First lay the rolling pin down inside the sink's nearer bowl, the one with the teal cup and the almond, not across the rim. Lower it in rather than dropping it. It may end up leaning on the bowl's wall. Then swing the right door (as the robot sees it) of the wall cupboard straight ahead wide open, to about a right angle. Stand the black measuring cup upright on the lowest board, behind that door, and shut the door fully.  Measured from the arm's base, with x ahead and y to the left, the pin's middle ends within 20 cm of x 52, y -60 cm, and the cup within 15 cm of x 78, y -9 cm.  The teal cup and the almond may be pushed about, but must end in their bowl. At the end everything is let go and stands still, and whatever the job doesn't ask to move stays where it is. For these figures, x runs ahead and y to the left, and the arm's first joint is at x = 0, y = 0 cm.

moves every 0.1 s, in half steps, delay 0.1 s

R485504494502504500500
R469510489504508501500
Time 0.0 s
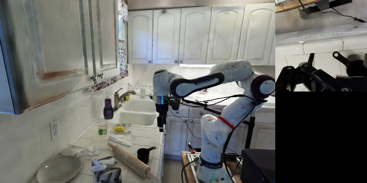C514 R539611463510599506466509407084e651535451

R425524473510520503500
R387536459514532504500
R350548446513540506500
R329556439513546506500
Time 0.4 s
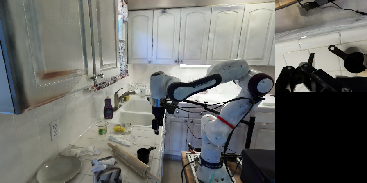C514 R530614460507599510457512411084e644532450

R325560440511546508494
R326560444509544509494
R349550456509538509495
R370542465506534511500
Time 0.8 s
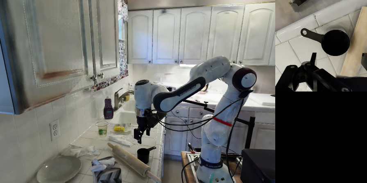C514 R507623450504599515439514422077e621526449

R402526478505526509500
R429516486505518507500
R456504496503512505500
R474498500503508505500
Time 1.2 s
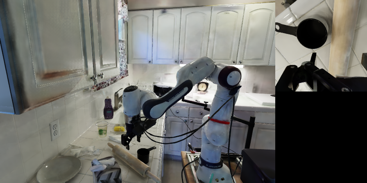C514 R494628445503599516429513430077e606525451

R483494504503504505500
R489494506503504505500
R491494507504502503500
R491494507
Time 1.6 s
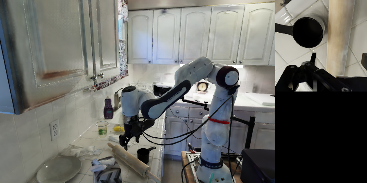C514 R492628445502599516428513431077e604525451

R493496505
R495498503
hold
hold
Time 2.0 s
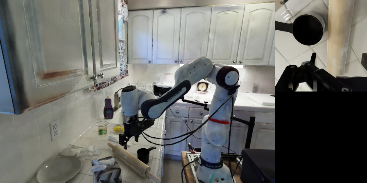C514 R491628445501599517428513432077e603525451

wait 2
R493510503
R487518504
R476542511
R467564515
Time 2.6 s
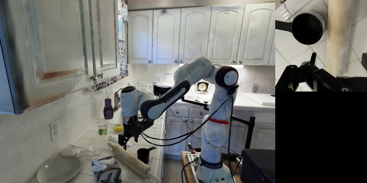C514 R490629446501598518428513432077e602526451

R469582518
R473592518
R484592516
R494586515
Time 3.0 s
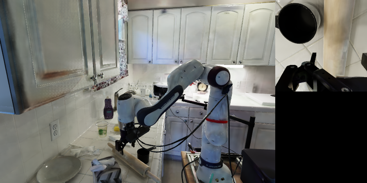C514 R486640449501598518428513432077e594527454

R500576512
R506566513
R508548511
R508534511
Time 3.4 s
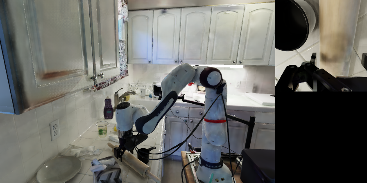C514 R484651450502599517428513432077e586529456

R509518509502502502460
R509510507502502502460
R509504507502502502460
R509504505500500502460
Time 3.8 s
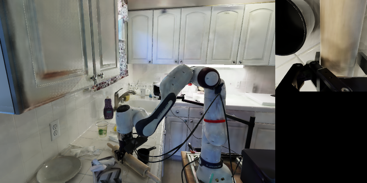C514 R484654451502598517428513432061e584529457

R510502503500500502460
R510502503500500502460
R510502503500500502460
R510502503
